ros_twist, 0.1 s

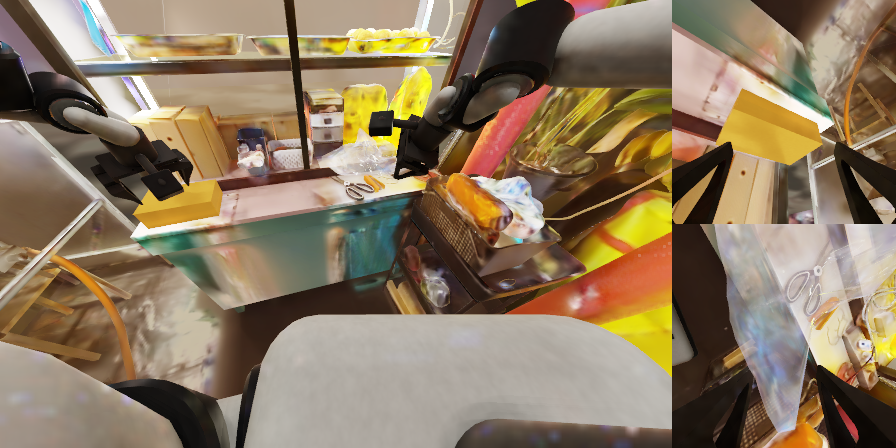R 470 -91 193, 46 19 -87, 88 -21 42, 56. L 413 445 163, 19 23 -95, -77 64 1, 90. Base. Camera 63 60 411, 70 0 -71, 0 -100 0

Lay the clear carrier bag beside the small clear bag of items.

right_twist: {linear: {x: 0.047, y: 0.121, z: -0.063}, angular: {x: 0.00, y: 0.06, z: 0.37}}
right_gripper: {position: 0.052}
left_twist: {linear: {x: 0.000, y: 0.000, z: 0.000}, angular: {x: 0.00, y: 0.00, z: 0.00}}
left_gripper: {position: 0.089}
cmd_vel: {linear: {x: 0.000, y: 0.000}, angular: {z: 0.00}}
